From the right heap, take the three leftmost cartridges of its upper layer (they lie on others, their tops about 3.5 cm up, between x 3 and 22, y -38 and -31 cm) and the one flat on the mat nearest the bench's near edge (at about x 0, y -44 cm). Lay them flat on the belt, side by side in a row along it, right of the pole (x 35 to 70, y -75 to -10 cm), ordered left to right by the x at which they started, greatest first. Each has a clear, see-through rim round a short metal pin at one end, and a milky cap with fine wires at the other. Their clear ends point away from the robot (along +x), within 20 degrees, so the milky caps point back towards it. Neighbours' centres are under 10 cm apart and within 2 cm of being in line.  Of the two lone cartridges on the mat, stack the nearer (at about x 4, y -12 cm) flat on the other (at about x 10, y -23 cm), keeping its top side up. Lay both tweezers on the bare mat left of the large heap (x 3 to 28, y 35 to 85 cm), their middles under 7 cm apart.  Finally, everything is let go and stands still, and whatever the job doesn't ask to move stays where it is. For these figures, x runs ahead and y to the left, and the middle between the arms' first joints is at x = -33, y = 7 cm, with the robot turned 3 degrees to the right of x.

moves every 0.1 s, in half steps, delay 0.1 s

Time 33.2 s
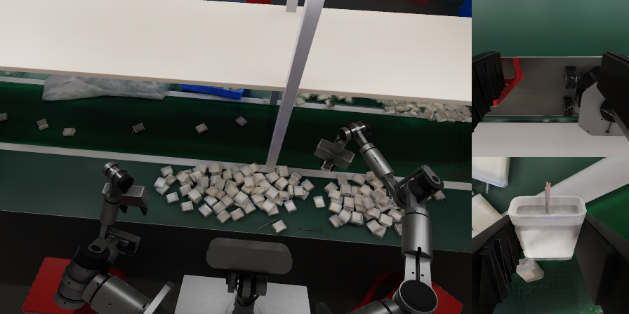C556 R609774429509596526411496545039e636697347 L405772367498600496599501490072e392755333

R487500587533456487500e500512498
R486496575529462487500e498510500
R487494559523468490500e500508500
R491494541517476490500e500506500
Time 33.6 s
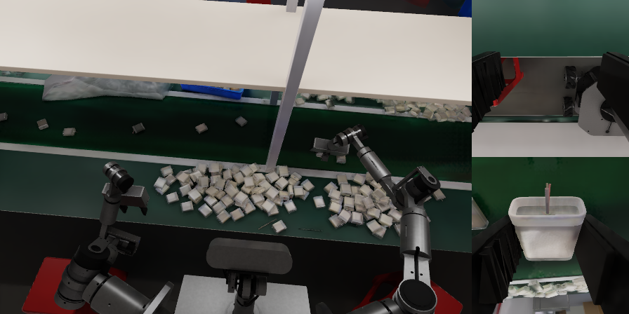C556 R606773446505587550401497514039e636699347 L405772367498600496599501490072e392755333

R494496523510488495500e500504500
R499500506e500502500
hold
hold
